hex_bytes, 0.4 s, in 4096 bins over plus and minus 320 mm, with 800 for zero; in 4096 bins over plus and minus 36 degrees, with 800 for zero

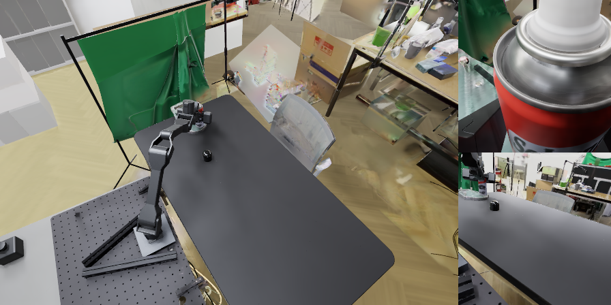R -171 984 1051, 19 46 86, 98 1 -22, 49. Camera 1110, 0 79 62, 100 0 0

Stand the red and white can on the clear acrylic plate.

7FA7D781381F8017EEEC7
